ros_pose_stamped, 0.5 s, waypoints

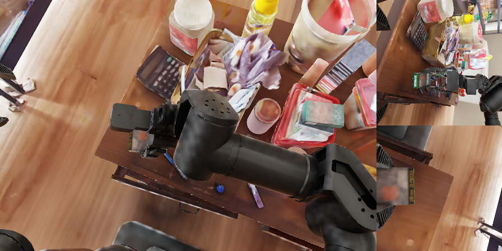R 327 148 80, -15 40 -91, 94 34 -1, 49. L 291 418 205, 32 -88 -34, -94 -35 0, 94. Camera 195 -18 851, 26 10 -96, 36 -93 0
right_pose: {position: {x: 0.3272, y: 0.1478, z: 0.0802}, orientation: {x: -0.561, y: -0.799, z: -0.122, w: 0.180}}
right_gripper: {position: 0.0491}
left_pose: {position: {x: 0.2906, y: 0.4184, z: 0.2046}, orientation: {x: 0.672, y: -0.468, z: 0.470, w: 0.329}}
left_gripper: {position: 0.0944}

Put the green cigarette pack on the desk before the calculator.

right_pose: {position: {x: 0.3365, y: 0.1880, z: 0.0450}, orientation: {x: -0.570, y: -0.793, z: -0.126, w: 0.175}}
right_gripper: {position: 0.0457}
left_pose: {position: {x: 0.2905, y: 0.4183, z: 0.2045}, orientation: {x: 0.672, y: -0.468, z: 0.470, w: 0.329}}
